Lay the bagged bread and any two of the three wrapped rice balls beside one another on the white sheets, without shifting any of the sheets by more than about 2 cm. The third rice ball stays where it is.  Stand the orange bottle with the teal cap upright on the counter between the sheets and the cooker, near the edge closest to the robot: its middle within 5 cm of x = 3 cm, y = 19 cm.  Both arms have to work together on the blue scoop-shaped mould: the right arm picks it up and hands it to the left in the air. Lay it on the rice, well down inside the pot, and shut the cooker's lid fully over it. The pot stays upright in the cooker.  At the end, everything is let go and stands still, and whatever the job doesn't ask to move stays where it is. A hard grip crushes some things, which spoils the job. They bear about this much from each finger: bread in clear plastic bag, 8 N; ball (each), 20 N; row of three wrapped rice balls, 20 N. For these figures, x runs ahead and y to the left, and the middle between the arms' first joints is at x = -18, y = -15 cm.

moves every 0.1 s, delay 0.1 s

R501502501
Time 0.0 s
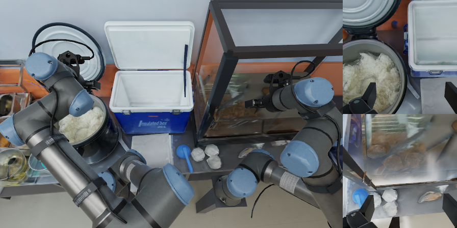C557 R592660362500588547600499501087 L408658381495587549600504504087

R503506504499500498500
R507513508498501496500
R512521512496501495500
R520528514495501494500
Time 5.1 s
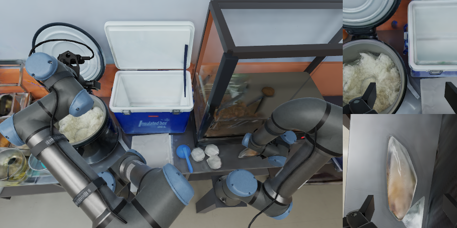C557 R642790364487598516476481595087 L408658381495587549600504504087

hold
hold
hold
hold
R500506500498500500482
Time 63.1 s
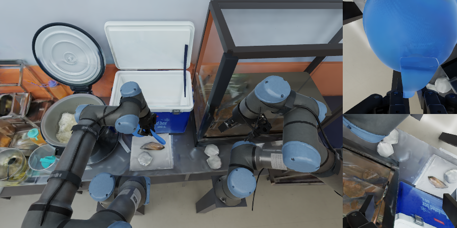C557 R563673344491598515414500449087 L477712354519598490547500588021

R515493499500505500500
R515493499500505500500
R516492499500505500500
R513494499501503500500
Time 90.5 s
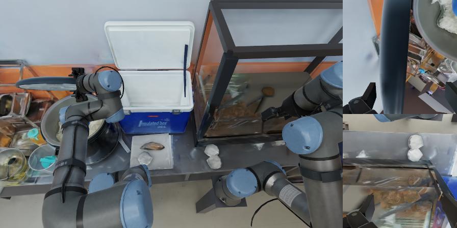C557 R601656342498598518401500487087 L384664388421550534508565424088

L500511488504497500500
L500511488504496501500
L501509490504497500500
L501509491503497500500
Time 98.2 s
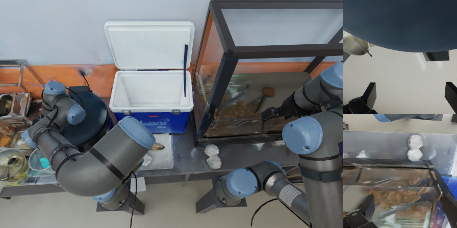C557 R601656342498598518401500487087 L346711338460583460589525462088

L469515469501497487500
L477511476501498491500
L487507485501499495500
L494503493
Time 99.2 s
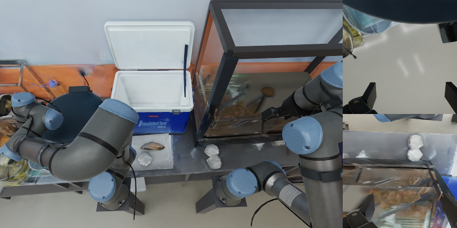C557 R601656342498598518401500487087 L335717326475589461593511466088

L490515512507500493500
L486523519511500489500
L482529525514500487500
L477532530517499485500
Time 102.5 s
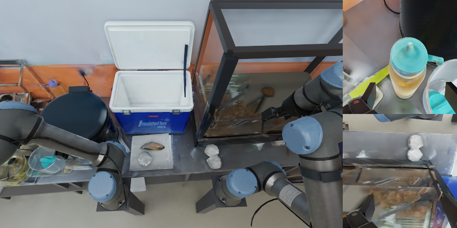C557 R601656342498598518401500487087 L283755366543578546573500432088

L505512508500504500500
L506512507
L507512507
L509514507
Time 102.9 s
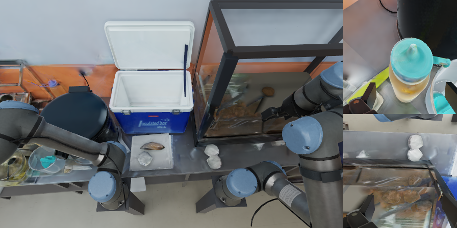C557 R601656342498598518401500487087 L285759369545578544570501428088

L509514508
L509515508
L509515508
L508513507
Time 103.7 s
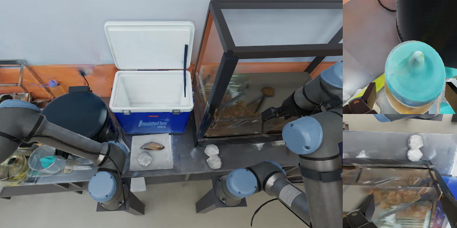C557 R601656342498598518401500487087 L290767373545578544570501428088

L502504502
L502503501
L501502501499501499460
L501501501500501499460
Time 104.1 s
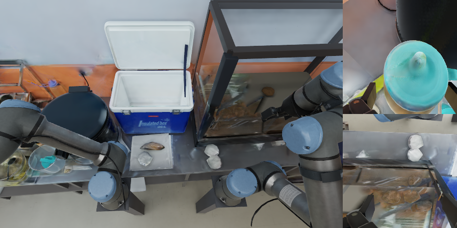C557 R601656342498598518401500487087 L290768374545578544570500428086

L501501501500500500460
L501501501500500500460
L501501500499500500460
L501502500499501500460
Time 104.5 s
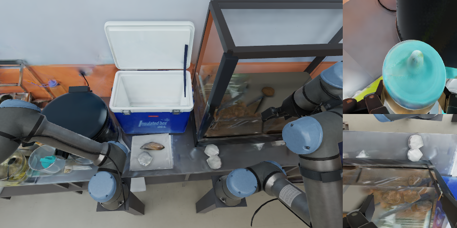C557 R601656342498598518401500487087 L290768374545578544570500428065

L501502500500500500460
hold
hold
hold
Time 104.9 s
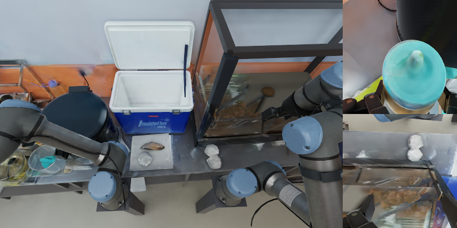C557 R601656342498598518401500487087 L290768374545578544570500428065

hold
L501499500
L501496500
L501489500
L500482500
L499469500500492500490
L498461501500484500490
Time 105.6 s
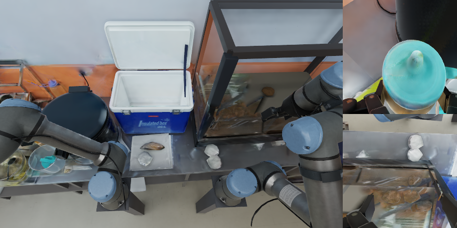C557 R601656342498598518401500487087 L291764374545578544570500429065

L499455501500477500490
L498455501500477500490
L499456500500477500490
L498456500500477500490
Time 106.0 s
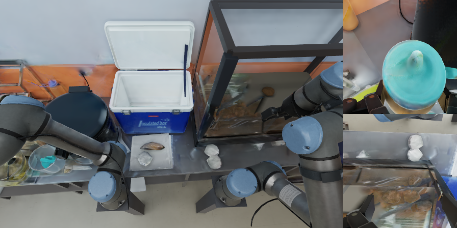C557 R601656342498598518401500487087 L290747374530577556588500453065

L498456500500477500490
L498455500500477500490
L499455500500477500490
L499455500500477500490
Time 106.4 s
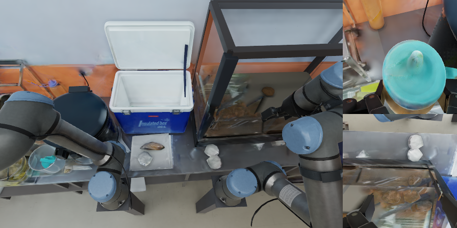C557 R601656342498598518401500487087 L290733374515578561597500477065

L499454500500477500490
L499452499500478500490
L500451499500478500490
L500450498500478500490
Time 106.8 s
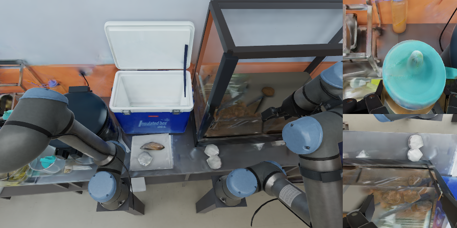C557 R601656342498598518401500487087 L290717374496578563600499506065

L501450499500477500490
L501449498500477501490
L501449499500477501490
L501449498500477500490
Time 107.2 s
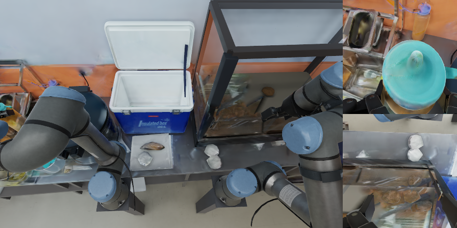C557 R601656342498598518401500487087 L290696373476578558592500539065

L501450499500477500490
L501448498500478500490
L501448498500478501490
L501448498500477500490
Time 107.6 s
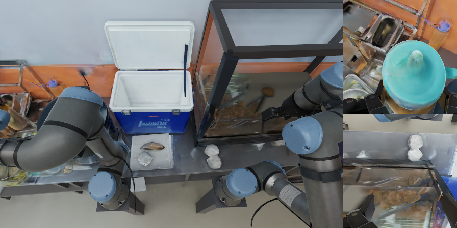C557 R601656342498598518401500487087 L290681372462578550579499561065

L501449498500477500490
L501448498500477500490
L501466499500486501490
L501485500500494501490
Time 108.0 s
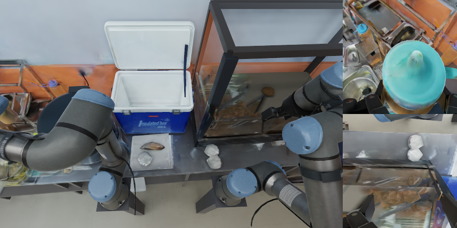C557 R601656342498598518401500487087 L291663371450578538559499581065

hold
hold
L500498500
L500498500
L500498500
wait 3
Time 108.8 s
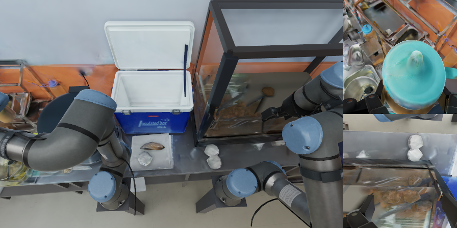C557 R601656342498598518401500487087 L291661371448578536557500582065

hold
L504500503
L514500512499501499490
L531500524499502498490
L549501535499503496490
L565501541499503496490
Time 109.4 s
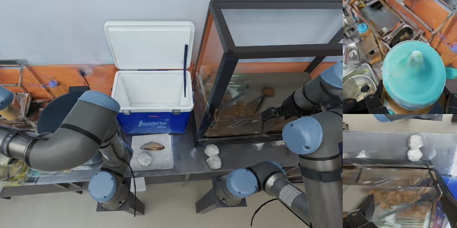C557 R601656342498598518401500487087 L298661377450579536558500581065

L580502545499503496490
L594502545498504496490
L606502541498504496490
L615502534497505497490
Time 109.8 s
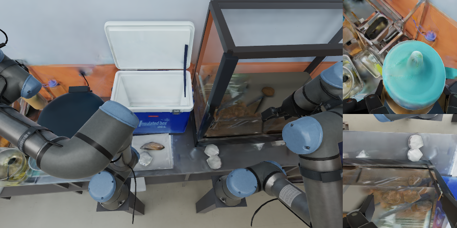C557 R601656342498598518401500487087 L327661394455581537562498579065

L620502524497505498490
L623502513497506499490
L622502500498505499490
L619502489499506500490
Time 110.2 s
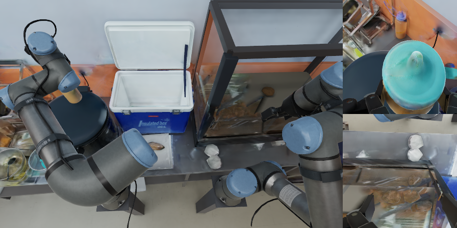C557 R601656342498598518401500487087 L371661404460584537567499574065

L611502478500506501490
L602502469500506502490
L591501462501505503490
L580500459501505503490
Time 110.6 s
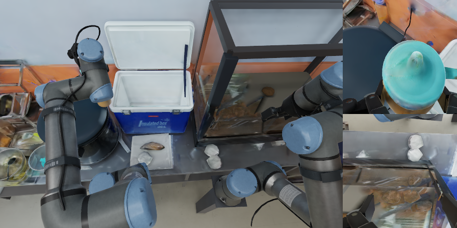C557 R601656342498598518401500487087 L411661398462583540572500569065

L569501457502506503490
L557501458503506502490
L546501460504505502490
L535500465503504502490
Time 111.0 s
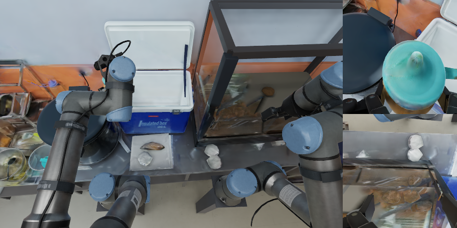C557 R601656342498598518401500487087 L439661381462580547578500563065

L527501471502503502490
L518501478502503501490
L510501487
L504501494
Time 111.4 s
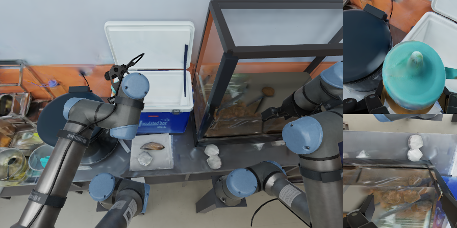C557 R601656342498598518401500487087 L446661374462578550580500560065

hold
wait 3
L499503501
L498509503499497499490
L496519506499492498490
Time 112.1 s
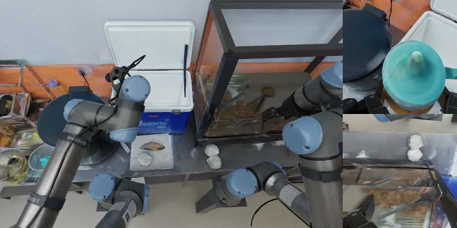C557 R601656342498598518401500487087 L447661373462578550580500560065

L494529509498488496490
L492538511497484496490
L489546512496481495490
L487554511496478494490
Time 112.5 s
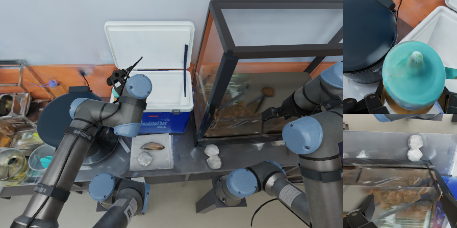C557 R601656342498598518401500487087 L445672376459581542569498572065

L484560509497475494490
L482565506497473495490
L480568502497470496490
L478570496496469497490
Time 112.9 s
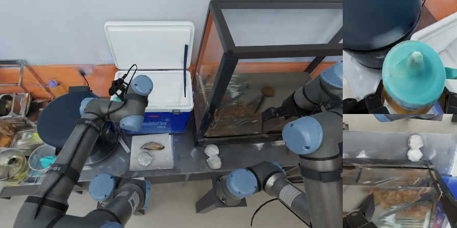C557 R601656342498598518401500487087 L439694379454585524542497591065

L477571491497467498490
L476571485497467499490
L476569480498467500490
L478566475497467501490
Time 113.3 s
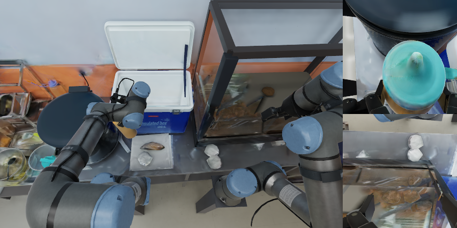C557 R601656342498598518401500487087 L431720375451587501502500600065

L479562470497468503490
L481557467497469504490
L483552465497471505490
L485546464497473506490
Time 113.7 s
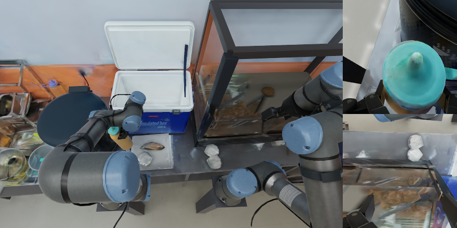C557 R601656342498598518401500487087 L424742364452585478462503593065

L488540464497476506490
L490533466498479506490
L493527471498482506490
L495521475498485505490
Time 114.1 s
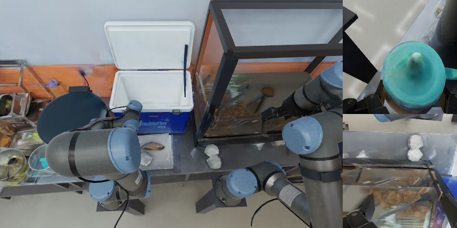C557 R601656342498598518401500487087 L420756351455581461437502577065

L496515481498489504490
L497509488499493502490
L499504494500497501490
L500501498
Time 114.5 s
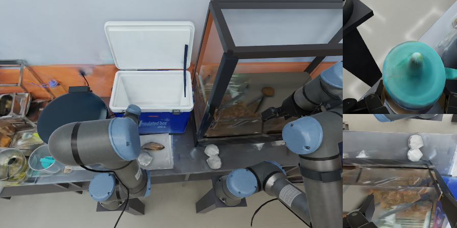C557 R601656342498598518401500487087 L419761345457578454427500568065

hold
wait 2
L500506500
L500511500
L500514499
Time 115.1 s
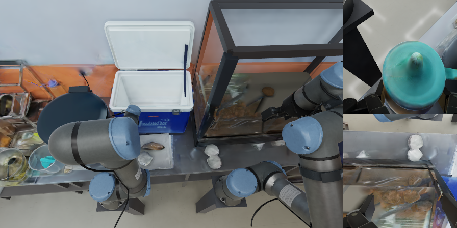C557 R601656342498598518401500487087 L419763345457578454427500568065

L500512499
L500509499
L500506499
L500503499
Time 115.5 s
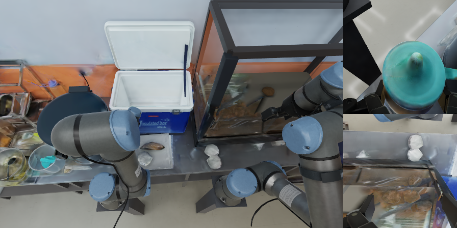C557 R601656342498598518401500487087 L419766345457578454427500568065

L500502499
L500501499499500500523
L500501499499500500524
L500500499500500500523
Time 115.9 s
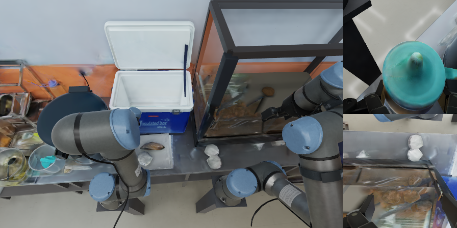C557 R601656342498598518401500487087 L419767345457578454427500568068

L500500500500500500516
hold
hold
hold
